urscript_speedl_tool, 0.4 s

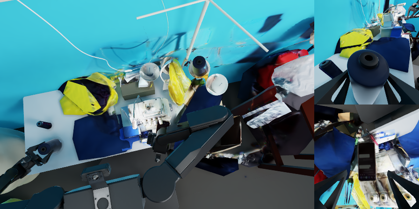R 30 1045 79, 5 94 33, -98 -1 18, 99. L -620 1081 24, 65 22 73, 71 16 -68, 68. Camera 1192, 1 97 25, 100 -1 0

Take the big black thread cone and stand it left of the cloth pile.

speedl(in_tool([0.000, 0.000, 0.003, 0.00, 0.01, 0.00]), a=5) # right
rq_move(0) # right
speedl(in_tool([-0.001, 0.000, 0.001, 0.00, 0.00, -0.01]), a=5) # left
rq_move(186) # left
